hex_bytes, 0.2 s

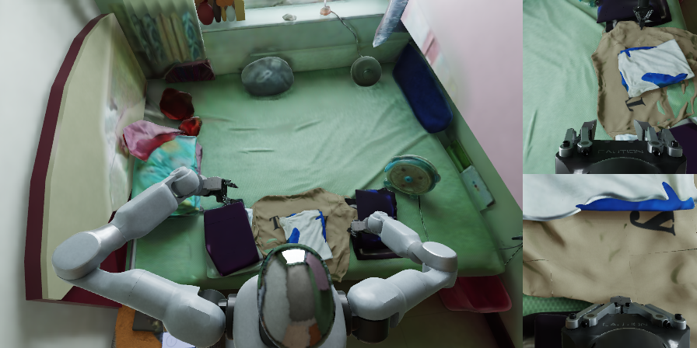R 441 1453 452, -21 96 19, -2 -20 98, 0. L -126 1037 486, 51 83 24, 2 26 -96, 54. Camera 1462, -2 87 49, 100 2 0

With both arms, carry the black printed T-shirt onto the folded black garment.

7F7837800800800800FFF80080080080080080075F
